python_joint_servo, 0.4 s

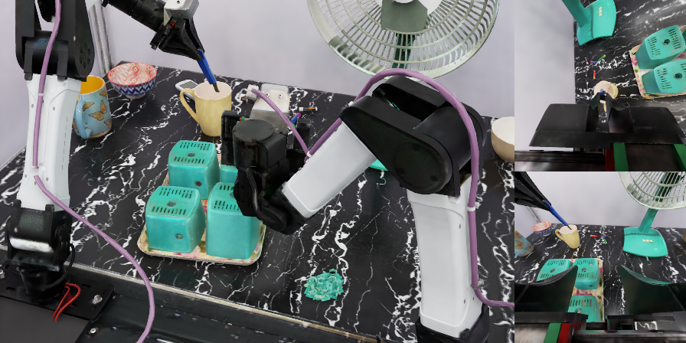R joints 66 106 47 57 57 5, 305 40 159, 99 17 -2, 17 -98 -4, 86. L joints 6 125 126 -77 56 105, 483 236 216, 22 -81 -54, -89 5 -45, 12. Camera -475 -183 714, 76 23 -61, 30 -95 0
right.servo_j([1.159, 1.851, 0.817, 0.992, 0.986, 0.081])
right.gripper.move(0.086)
left.servo_j([0.101, 2.181, 2.194, -1.339, 0.978, 1.832])
left.gripper.move(0.012)

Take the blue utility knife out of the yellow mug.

left.servo_j([0.114, 2.150, 2.258, -1.404, 1.010, 1.846])
left.gripper.move(0.000)
